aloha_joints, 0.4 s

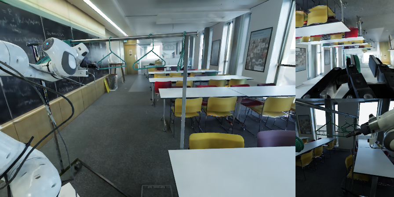R joints 3 -30 33 -127 0 168 18, 473 391 659, 84 38 -40, -41 91 1, 29. Camera -21 -535 731, 70 65 -29, 67 -74 -3
[0.051, -0.530, 0.567, -2.224, -0.004, 2.925, 0.319, 0.33]

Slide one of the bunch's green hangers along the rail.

[0.057, -0.718, 0.623, -2.313, 0.019, 2.915, 0.405, 0.34]
